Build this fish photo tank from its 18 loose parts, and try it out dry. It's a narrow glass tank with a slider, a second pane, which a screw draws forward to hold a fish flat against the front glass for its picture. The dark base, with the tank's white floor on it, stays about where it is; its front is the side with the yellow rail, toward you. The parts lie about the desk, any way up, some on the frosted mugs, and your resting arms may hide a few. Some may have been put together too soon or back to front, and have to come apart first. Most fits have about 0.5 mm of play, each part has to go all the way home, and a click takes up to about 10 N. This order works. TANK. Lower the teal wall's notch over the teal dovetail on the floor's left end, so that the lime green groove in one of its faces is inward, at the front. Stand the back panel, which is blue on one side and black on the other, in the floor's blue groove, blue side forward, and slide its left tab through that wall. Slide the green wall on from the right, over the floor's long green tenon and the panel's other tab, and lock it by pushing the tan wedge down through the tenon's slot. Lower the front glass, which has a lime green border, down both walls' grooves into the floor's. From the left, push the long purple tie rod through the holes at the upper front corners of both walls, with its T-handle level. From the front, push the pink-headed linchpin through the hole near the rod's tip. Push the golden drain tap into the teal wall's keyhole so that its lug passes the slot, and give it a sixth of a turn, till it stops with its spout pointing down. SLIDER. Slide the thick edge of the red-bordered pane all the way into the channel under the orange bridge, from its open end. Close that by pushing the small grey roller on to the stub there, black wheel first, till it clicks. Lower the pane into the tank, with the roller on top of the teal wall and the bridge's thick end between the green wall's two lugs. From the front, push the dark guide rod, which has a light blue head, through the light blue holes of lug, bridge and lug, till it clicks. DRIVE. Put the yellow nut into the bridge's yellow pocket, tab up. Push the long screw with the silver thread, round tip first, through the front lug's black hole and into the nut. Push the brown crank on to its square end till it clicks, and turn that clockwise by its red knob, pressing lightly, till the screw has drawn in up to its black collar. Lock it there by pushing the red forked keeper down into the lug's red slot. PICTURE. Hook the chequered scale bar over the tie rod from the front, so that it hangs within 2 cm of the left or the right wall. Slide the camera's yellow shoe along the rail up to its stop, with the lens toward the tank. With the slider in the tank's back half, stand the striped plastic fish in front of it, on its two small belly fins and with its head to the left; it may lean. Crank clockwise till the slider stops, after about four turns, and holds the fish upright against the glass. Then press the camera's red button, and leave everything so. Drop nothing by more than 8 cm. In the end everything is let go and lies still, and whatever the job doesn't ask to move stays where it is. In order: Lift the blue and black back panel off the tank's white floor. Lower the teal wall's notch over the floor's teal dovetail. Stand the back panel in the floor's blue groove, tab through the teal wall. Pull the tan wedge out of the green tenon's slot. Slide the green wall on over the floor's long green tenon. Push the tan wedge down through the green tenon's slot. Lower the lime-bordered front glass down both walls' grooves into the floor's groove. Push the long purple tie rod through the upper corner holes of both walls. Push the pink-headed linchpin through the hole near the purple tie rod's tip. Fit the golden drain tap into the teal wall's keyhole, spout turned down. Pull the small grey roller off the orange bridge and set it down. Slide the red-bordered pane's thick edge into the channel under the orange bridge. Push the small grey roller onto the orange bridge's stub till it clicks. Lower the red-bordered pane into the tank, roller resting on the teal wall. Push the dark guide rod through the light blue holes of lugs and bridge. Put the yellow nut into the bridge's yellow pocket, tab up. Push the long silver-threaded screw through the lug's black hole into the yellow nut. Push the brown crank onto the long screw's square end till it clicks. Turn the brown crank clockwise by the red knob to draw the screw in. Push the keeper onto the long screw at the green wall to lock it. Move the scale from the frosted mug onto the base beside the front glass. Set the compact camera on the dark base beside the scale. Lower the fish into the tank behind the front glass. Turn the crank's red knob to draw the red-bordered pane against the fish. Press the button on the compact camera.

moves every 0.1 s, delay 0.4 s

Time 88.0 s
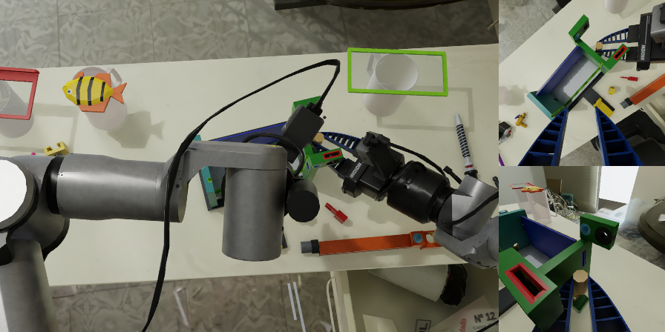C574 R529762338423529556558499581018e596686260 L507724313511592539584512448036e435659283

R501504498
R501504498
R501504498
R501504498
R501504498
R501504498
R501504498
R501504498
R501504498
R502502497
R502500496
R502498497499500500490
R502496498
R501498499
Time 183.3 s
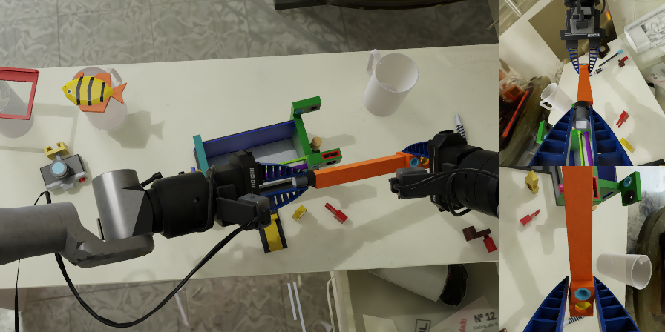C574 R565745323463583541490453588031e623655243 L520728310593527526510549413021e408669268

R511502502 L483497497
R514503503500502497490 L482498498
R512502502500502498490 L483498498
L491497499
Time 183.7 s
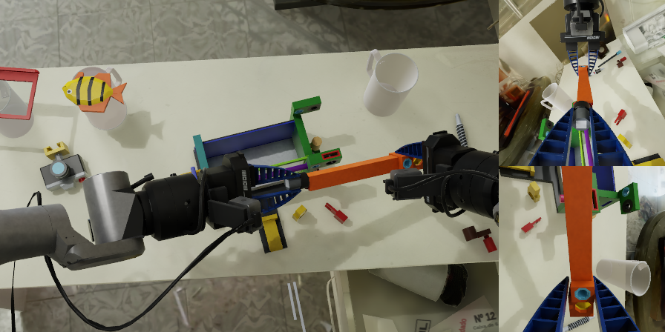C574 R562744322461582540490452587031e622656243 L517727308593527525510549413021e406667267

L495499501
L497499501
L497500501
L496500501
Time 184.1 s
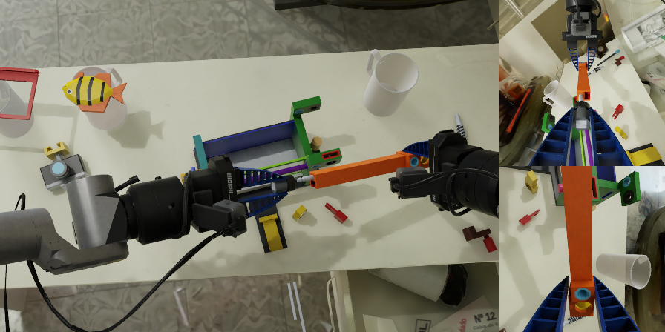C574 R565745323463583541490452587031e623655243 L512726307593527525510549413020e403664265

L496500501
L497500501
hold
hold
hold
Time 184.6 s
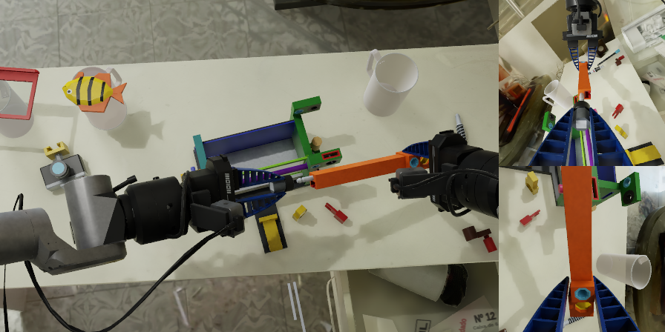C574 R565745323463583541490452587031e623655243 L511726307593527526510549413020e402663264

hold
L493505496498498505490
L486511493497497509490
L475518489495495513490
L467524486494494517490
L457529482491494520490
L451532480489494521490
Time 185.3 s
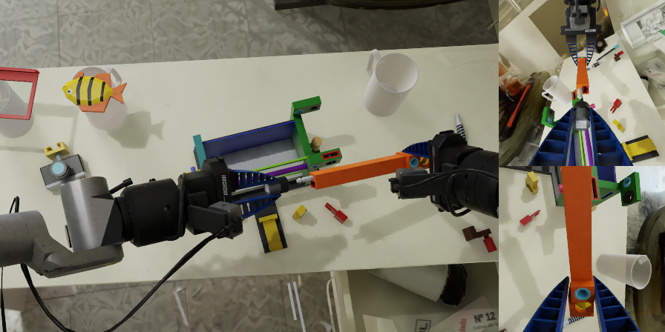C574 R565745323463583541491452587031e623655243 L508728306591532527509548413020e400662262

L447532480489495522490
L447532480489496522490
L447532480489496523490
L446532479488497523490
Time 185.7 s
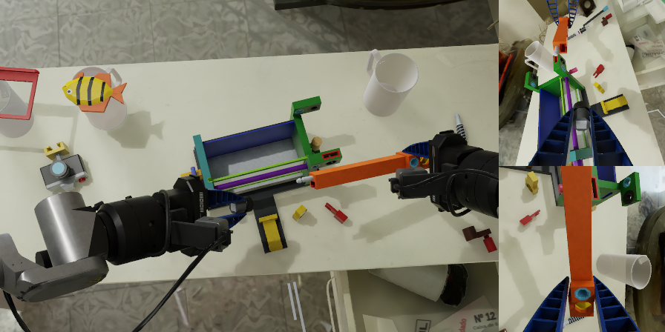C574 R565745323463583541491452587031e623655243 L493739300576558529503541409020e392661253

L448530480487497523490
L447530481487495523490
L457526483489496519490e503513504
L464524484490498516490e504517504
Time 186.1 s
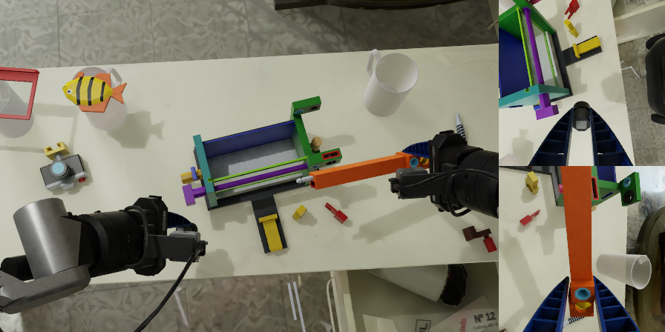C574 R565745323463583541491452587031e623655243 L470753292550584521498526403020e389658248

L473519488492499512490
L479516490493499510490
L487511492495500507490
L493507495497500504490
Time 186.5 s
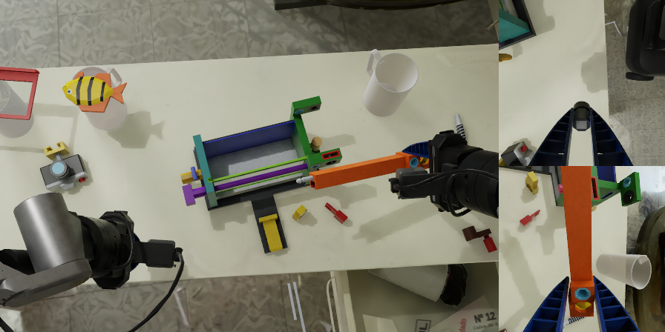C574 R565745323463583541491452587031e623655243 L447765285519598508498509400020e390659249

L499513497
L502520498
L504518497
L504512498
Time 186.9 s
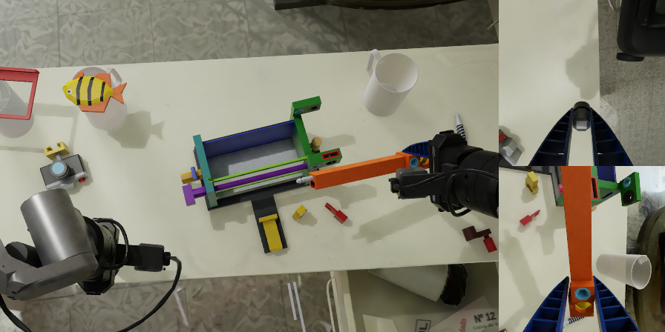C574 R565745323463583541491452587031e623655243 L438770282505600501499501400020e391662251

L504506499
L504503499
L504502499
L504502499
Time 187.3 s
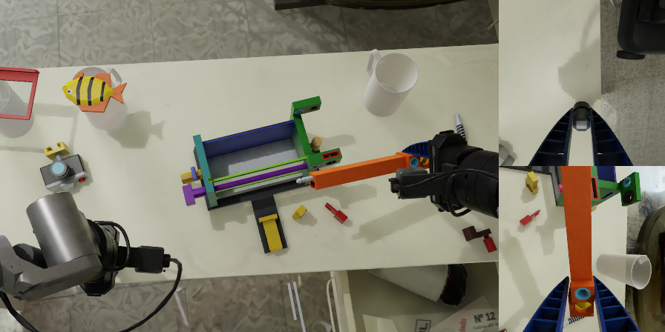C574 R565745323463583541491452587031e623655243 L437775282503600501499501400020e392665252

L504502499
L504502499
L503501499
L502501499
hold
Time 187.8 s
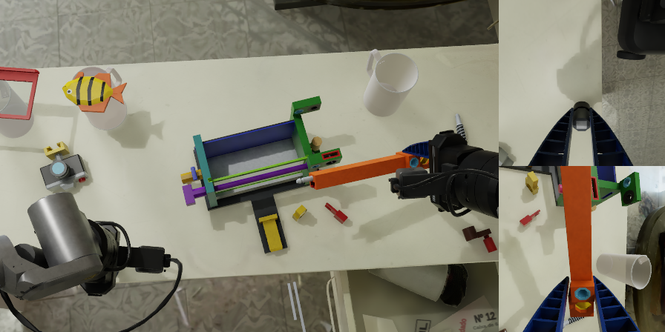C574 R565745323463583541491452587031e623655243 L437777282503600501500501400020e393666252

hold
hold
hold
L500500500500500500524
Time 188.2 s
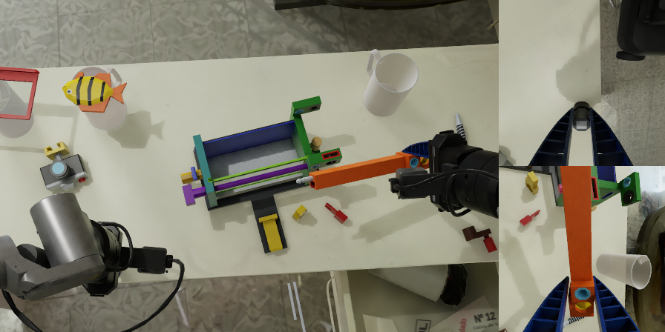C574 R565745323463583541491452587031e623655243 L438777282504600500499500400020e393667252

L500500500500500500524
L500500500500500500517
hold
hold
hold
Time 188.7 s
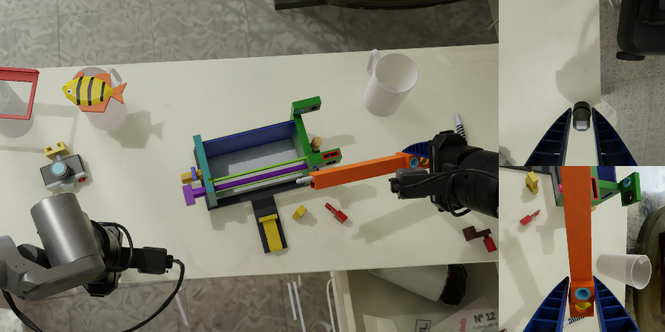C574 R565745323463583541491452587031e623655243 L438777281504600500499500400034e393667252

hold
L500490500
L499480500
L497474503
L495473503
L491481510503499497468
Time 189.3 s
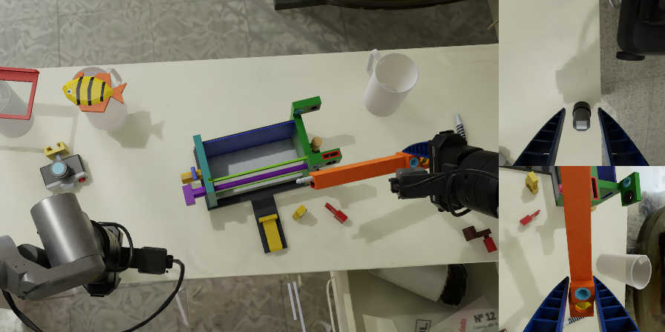C574 R565745323463583541491452587031e623655243 L438777281504600500499500400043e393667252

L485490518506499495468
L474491526511497492481
L468489531514497489500
L459488536519497489500
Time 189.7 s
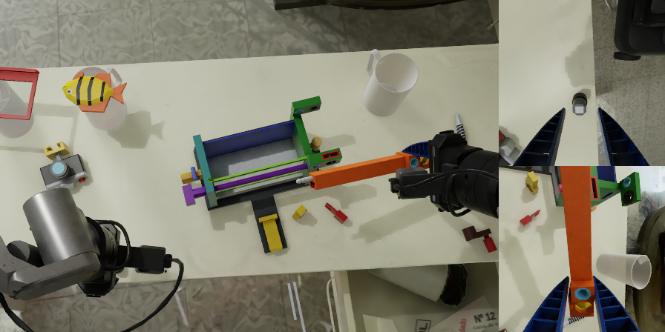C574 R565745323463583541491452587031e623655243 L439768281506600500498500400037e391661250

L457487538523497489500
L457489536525496492500
L459492535527494494500
L465494532527492498500
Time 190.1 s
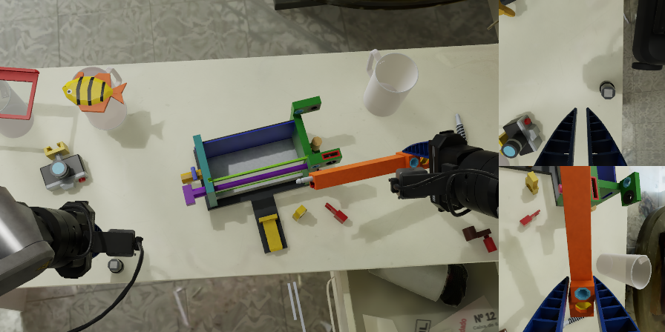C574 R565745323463583541491452587031e623655243 L431764293521596517500517402012e386654242

L467495530527490501500e498521490
L478496528526488504500e499529494
L482495527525486506500
L484493527524483509500
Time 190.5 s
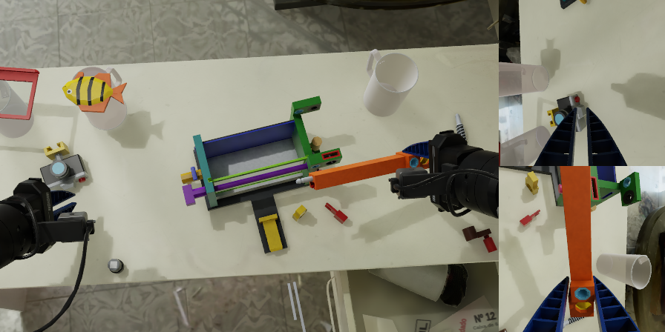C574 R565745323463583541491452587031e623655243 L417759311532578554509554416012e384653235

L485493526523481512500
L488494523521480513500
L489493523520479513500
L492492522517480511500
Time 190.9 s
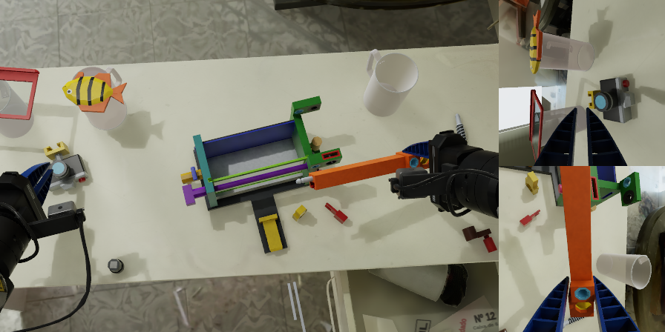C574 R565745323463583541491452587031e623655243 L407755325514551585516583447012e385664233

L493492520514482510500
L493491518512486508500e530536510
L494493515510488506500e528529509
L494495510506491503500
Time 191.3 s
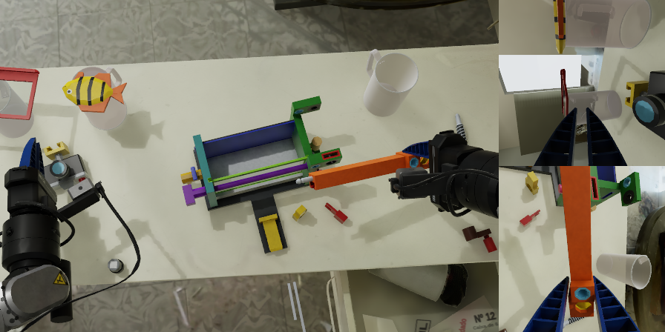C574 R565745323463583541491452587031e623655243 L402752334480522596509598480012e392684237

L498496508504495502500
L497496504502497501500
L499498502
L499498501
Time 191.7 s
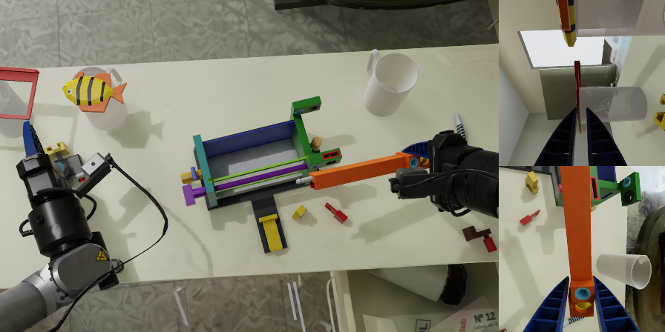C574 R565745323463583541491452587031e623655243 L400750341460504592501600497012e404698241

L498498501
L498498501
L498498501
L499498501
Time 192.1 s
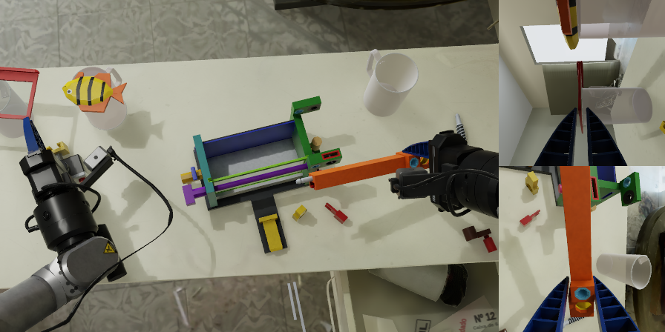C574 R565745323463583541491452587031e623655243 L399749342457501590500600499012e407700243

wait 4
L495499506
L491499513501500501500
L490499517
L494501518
L497501514
L498500510
L501502506
L502502504
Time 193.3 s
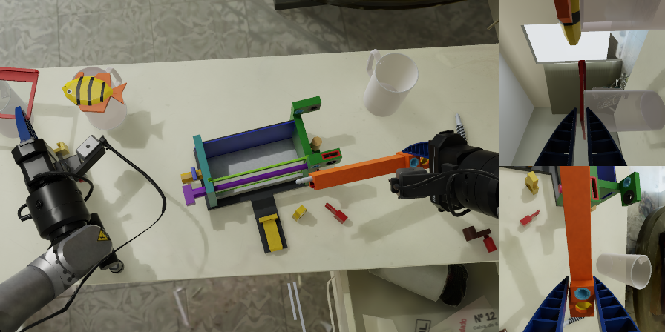C574 R565745323463583541491452587031e623655243 L395748348457500590499600500012e408700245

L503502501500500499488
L503502501500500499488
L503502500
L503501500
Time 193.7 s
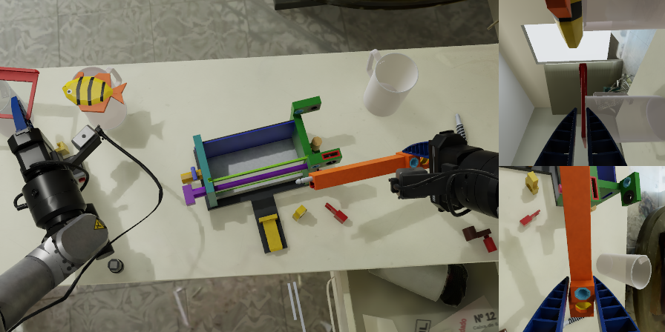C574 R565745323463583541491452587031e623655243 L393748351457499590499600500012e410700248

hold
L501493500
L501485500
L496479500
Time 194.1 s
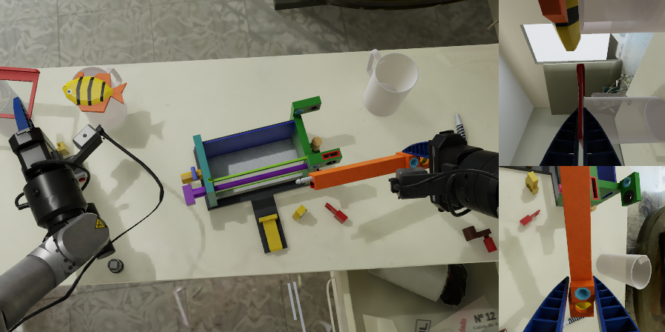C574 R565745323463583541491452587031e623655243 L394749352457500590499600500004e410700248

L493478500
L495487500
L495494499
L496497499
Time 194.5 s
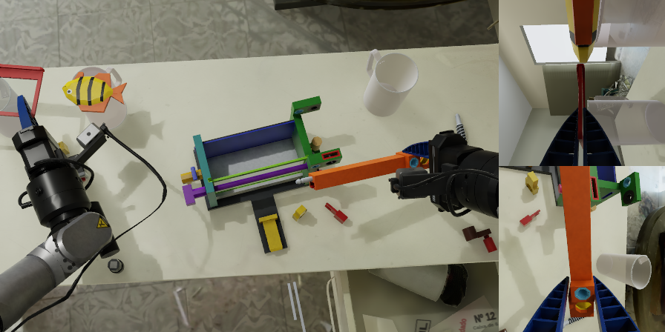C574 R565745323463583541491452587031e623655243 L396746352457501590501600499004e409699248

L495497499
L495497499
L495497500
L497498500
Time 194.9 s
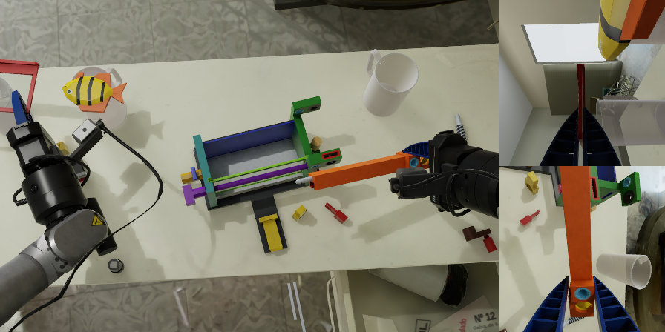C574 R565745323463583541491452587031e623655243 L396742352457501590501600500004e406696247

hold
hold
hold
hold
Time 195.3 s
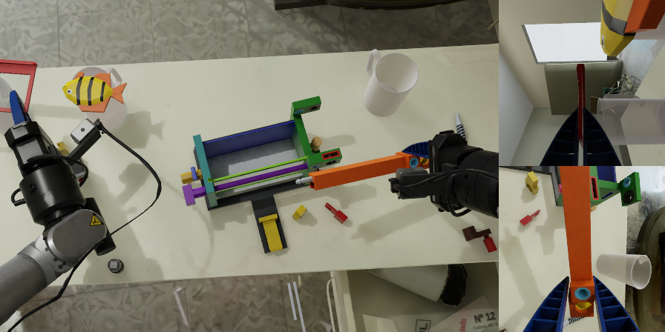C574 R565745323463583541491452587031e623655243 L395741352457500590500600500004e405696247

R494504495498503503490 L504497499500500498497
R488507489497506506490 L507495498499500495497
R477512480495509511490 L515488497497500490497
R469516473493511516490 L520482495496500487497
R461520465490514520490 L531473493495501481497
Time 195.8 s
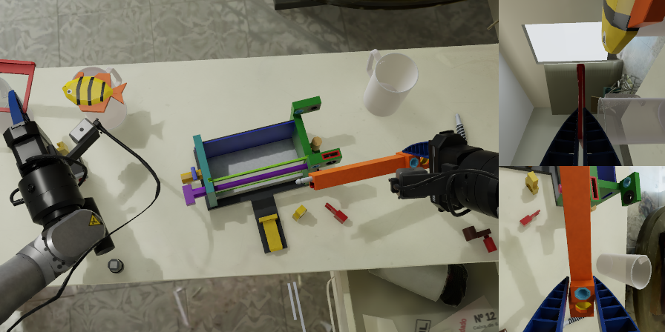C574 R565745323463583541492453588031e623656242 L395741352457500590500600500004e405695247

R457522461487517523490 L538468490493502476497
R455521460487517524490 L544461490492503473497
R458520462487516522490 L545459488491504473497
R463517466488515519490 L545459489492505473497e486469496
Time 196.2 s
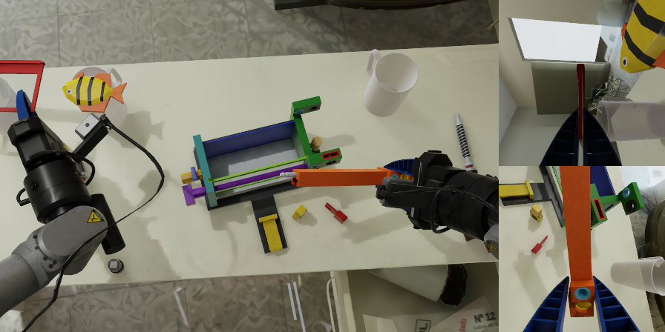C574 R555750315454578542515460590031e623660240 L402736349457513589516598493004e399689245

R467514471489514517490e490544465 L542461489492504474497e489472496
R474511476491511513490 L541466488492504474497
R479508481493510510490 L540468488492505474497
R486504488496507507490 L540472486491505473497
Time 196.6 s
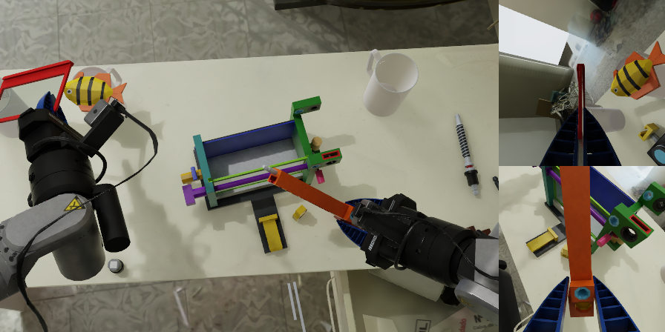C574 R538758301441568543546485587031e622675232 L419723343472542586552582477004e391675244

R490503491497504505490 L540475485491504472497
R496501497499502502490 L540480484490504471497
R498499500 L540485483489504471497
R499499501 L538488483489503470497
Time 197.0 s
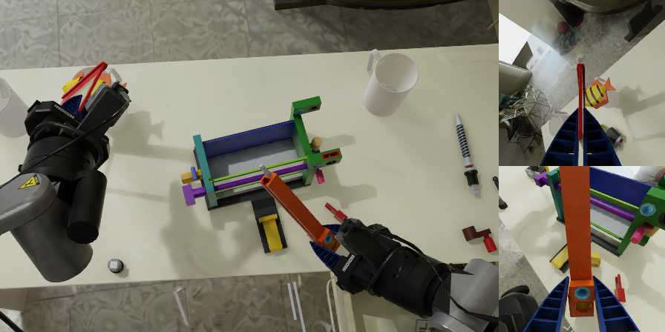C574 R527762292436562545560504580031e618688220 L436711336497562578576552461004e387663242

R498499501 L539489482490503470497
L536490481490502471497
L535490481490502471497
L531492483492501475497
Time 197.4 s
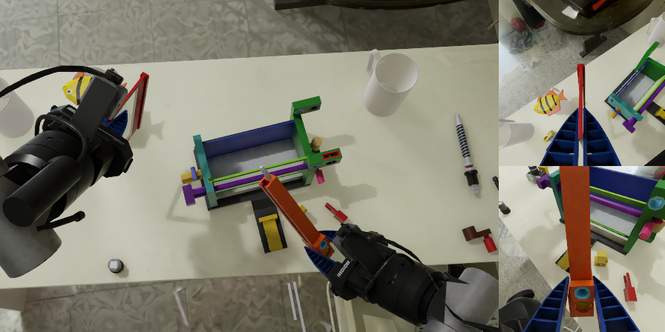C574 R526763291436561546562507578031e617690217 L452705328527569567586514451004e385654238

L527493485493500478497e498522492
L525494485494501480497e499526492
L521494488496500483497
L514496493498500488497
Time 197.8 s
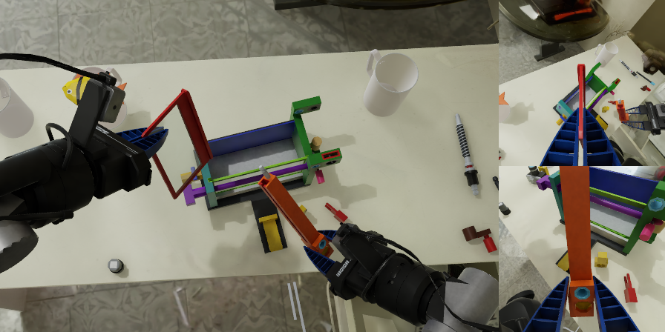C574 R525763291435561546562507578031e616691217 L469699318561559553579465449004e383653233

L511497495498500492497
L506497498499499495497
L503498499
L502499500
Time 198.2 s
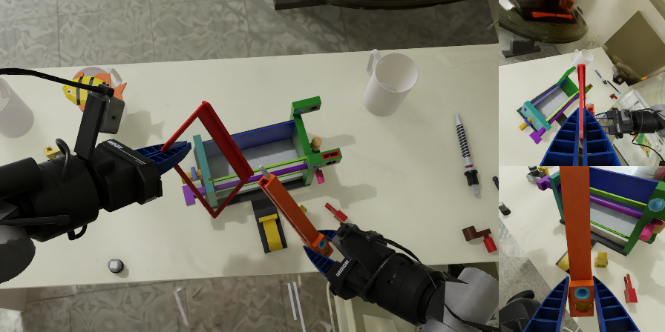C574 R525763291435561546562507578031e616691217 L478697313574547548567443452004e383659230

L502498501
L502498501
L502498501
L502498501
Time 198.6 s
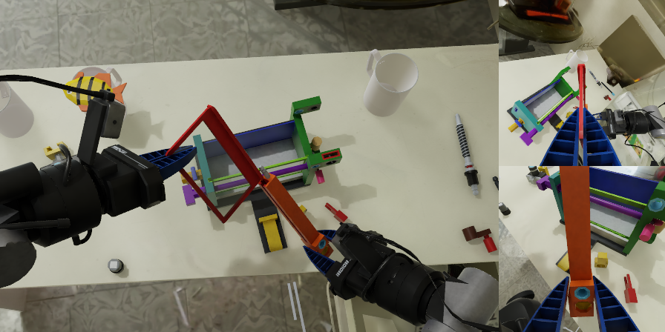C574 R525763291435561546562507578031e616691217 L479697311576545547565440453004e383661229

hold
hold
hold
hold
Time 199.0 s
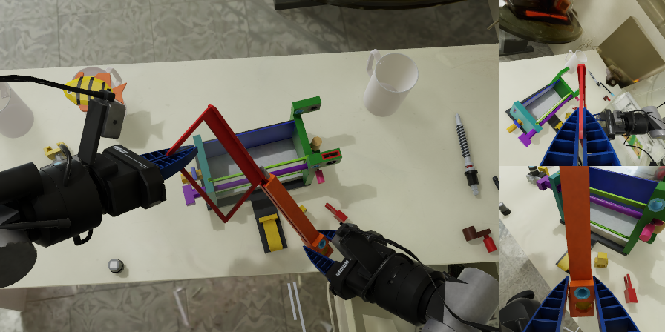C574 R525763291435561546562507578031e616691217 L480697312576544547564439453004e383662229

L499502499
L498503499500500499497
L498504499
L498503499500500498497
L498503499
L498503499
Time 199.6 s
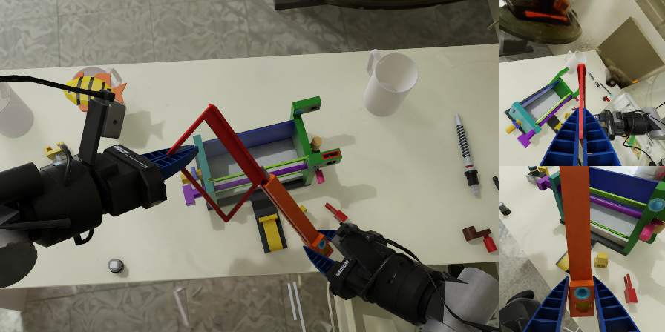C574 R525763291435561546562507578031e616691217 L480697311577543547564439453004e383662229

L498502499
L500502499
L501503499
L502503498
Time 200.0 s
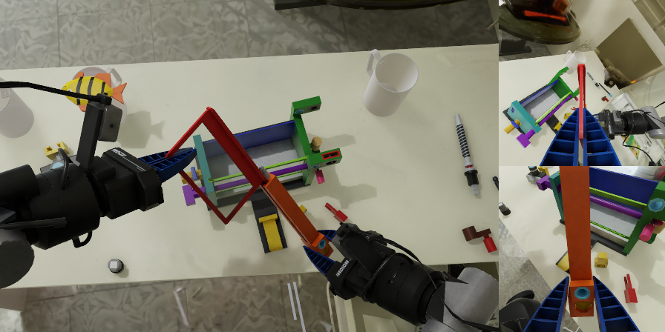C574 R525763291435561546562507578031e616691217 L479698311578542547562438453004e383665228

L502501498
L502502498
L502503498
L502503498
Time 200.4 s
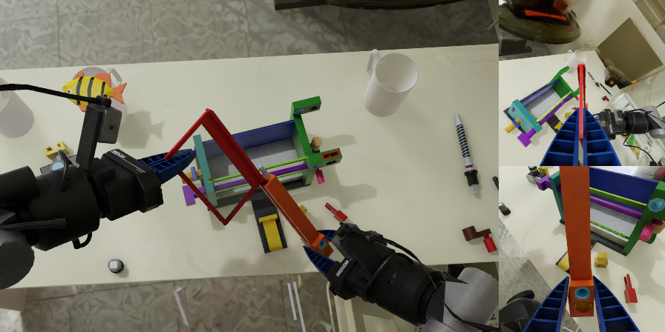C574 R525763291435561546562507578031e616691217 L479699311577542547563438453004e383665227

L502502498
L501502498
L501501498
hold
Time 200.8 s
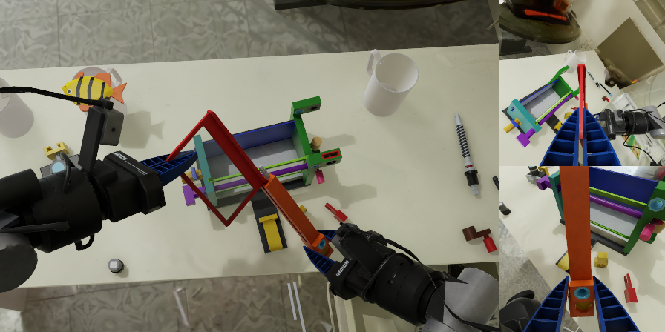C574 R525763291435561546562507578031e616691217 L479700311577542548563438453004e383665227

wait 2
L504508496499500499497
L508515493
L510515492
L509513493
L507509495
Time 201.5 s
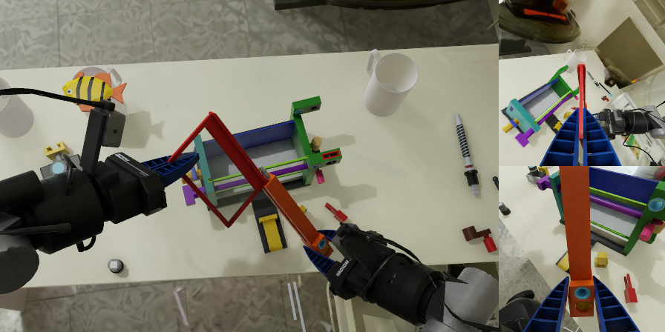C574 R525763291435561546562507578031e616691217 L480700310578542548562438453004e383665227

L505506496
L504503497
L503502498
L502501499
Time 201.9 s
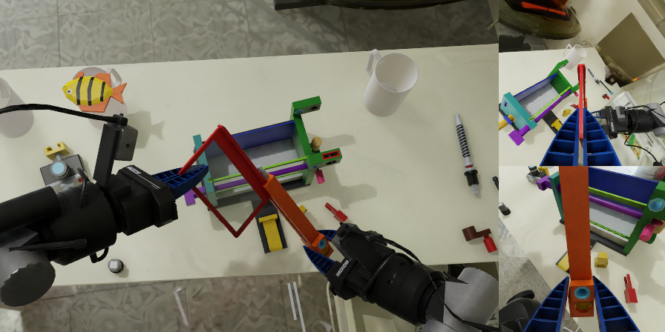C574 R525763291435561546562507578031e616691217 L483707307578542547562437454004e383668227

L502501499
L503502498
L503502498
L502501499
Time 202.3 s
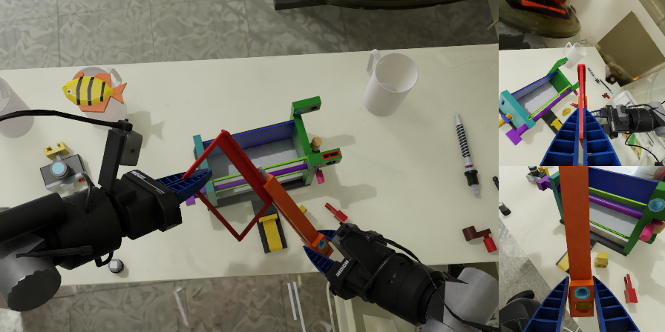C574 R525763291435561546562507578031e616691217 L484708306578542547562437454004e384669227

hold
hold
hold
hold
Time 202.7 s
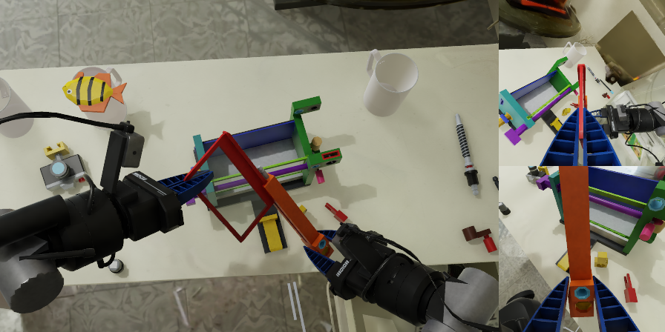C574 R525763291435561546562507578031e616691217 L484709306578542547562437454004e384670227

L505506496
L510514492
L512518490
L511518490
L511518490
L511518490499499499497
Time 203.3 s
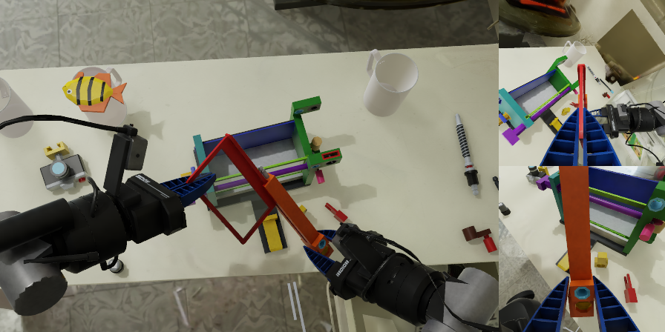C574 R525763291435561546562507578031e616691217 L486711305578541547562437453004e384672227

L511519490
L511518490
L511518491
L511518491
